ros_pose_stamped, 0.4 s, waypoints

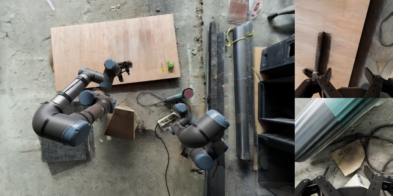R 244 -180 -5, -9 -1 -100, 12 -99 0, 88. L 284 392 210, 1 0 -100, -67 -74 -1, 87. Camera 181 68 1331, 3 2 -100, 47 -88 -1
right_pose: {position: {x: 0.2437, y: -0.1802, z: -0.0049}, orientation: {x: 0.997, y: 0.058, z: -0.044, w: 0.001}}
right_gripper: {position: 0.0876}
left_pose: {position: {x: 0.2835, y: 0.3918, z: 0.2095}, orientation: {x: -0.933, y: 0.360, z: -0.002, w: 0.003}}
left_gripper: {position: 0.0867}

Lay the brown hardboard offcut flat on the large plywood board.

right_pose: {position: {x: 0.2446, y: -0.1795, z: -0.0112}, orientation: {x: 0.998, y: 0.055, z: -0.043, w: 0.002}}
left_pose: {position: {x: 0.2836, y: 0.3912, z: 0.2105}, orientation: {x: -0.933, y: 0.359, z: -0.002, w: 0.002}}
left_gripper: {position: 0.0874}
